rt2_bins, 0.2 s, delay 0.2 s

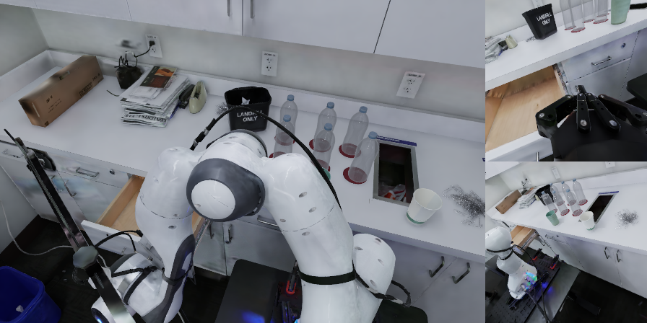R 169 435 7, 91 -22 -36, -32 -92 -24, 0. Camera -299 130 893, 69 19 -70, 27 -96 0

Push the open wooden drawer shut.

0 115 139 115 136 133 138 255
